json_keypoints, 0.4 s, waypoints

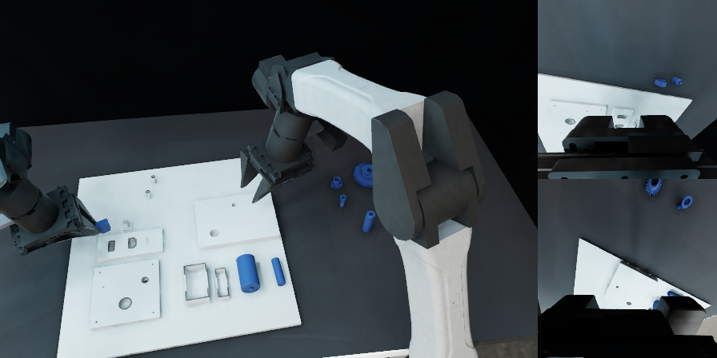R 378 -42 100, 7 21 -97, -88 -45 -16, 34. L 355 231 74, 16 -13 -98, 95 28 12, 9. Camera -115 0 707, 64 -10 -76, -15 -99 0
{"right": {"points": [369.2, -67.5, 217.1, 401.9, -30.0, 104.6, 354.2, -54.2, 95.8]}, "left": {"points": [335.9, 246.4, 191.6, 369.1, 234.7, 75.9, 341.5, 226.4, 72.5]}}

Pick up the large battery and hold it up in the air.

{"right": {"points": [355.8, -60.8, 211.6, 378.0, -22.3, 97.0, 336.0, -55.1, 90.4]}, "left": {"points": [306.2, 300.9, 191.8, 336.5, 289.6, 75.8, 317.9, 282.6, 73.3]}}
